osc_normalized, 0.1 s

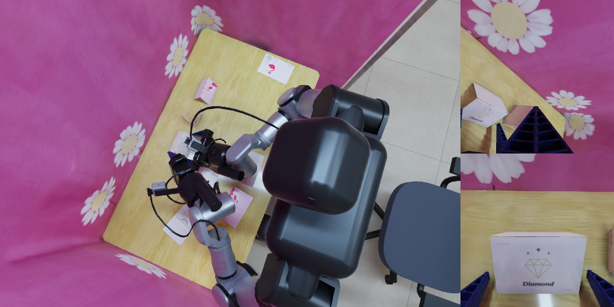R 427 -75 36, 83 -3 -56, -3 -100 1, 102. L 439 -3 230, 77 -42 -49, 24 -52 82, 0. Camera 185 85 1193, 6 -16 -99, -94 -33 -1

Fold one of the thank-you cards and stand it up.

[-0.042, 0.001, 0.088, 0.008, -0.002, -0.007, -1.00, 0.000, 0.000, 0.000, 0.000, 0.000, 0.000, 1.00]
